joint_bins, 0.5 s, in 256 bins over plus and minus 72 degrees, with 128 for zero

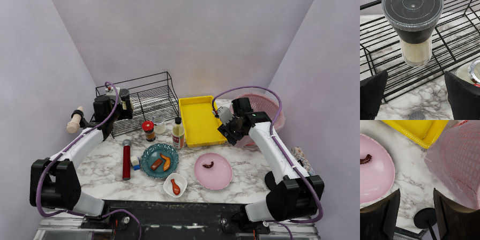R joints 9 84 80 -58 0 -36, 328 -268 191, 44 8 -89, 65 -72 25, 52. L joints -2 87 62 5 0 0, 471 289 217, 94 -3 -35, -4 -100 0, 87. Camera -104 -24 846, 63 1 -78, 2 -100 0

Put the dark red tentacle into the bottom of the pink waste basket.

141 132 118 127 127 110 151 128 128 128 128 127 128 254
